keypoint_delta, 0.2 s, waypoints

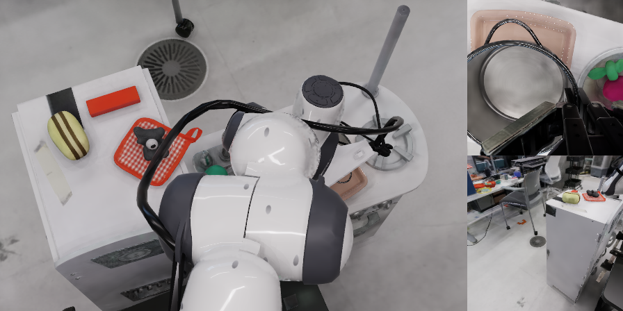R 147 1301 498, 1 100 -2, -80 0 -60, 7. Camera 1054, 0 93 38, 100 0 0

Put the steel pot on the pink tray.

R506512514492500500503500507
